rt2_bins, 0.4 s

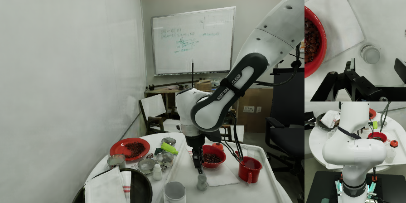R 571 17 109, -20 -4 -98, -22 97 0, 64. Camera 430 563 563, 54 -80 -27, -83 -55 -6

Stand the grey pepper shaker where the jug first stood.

0 122 127 99 128 128 128 59
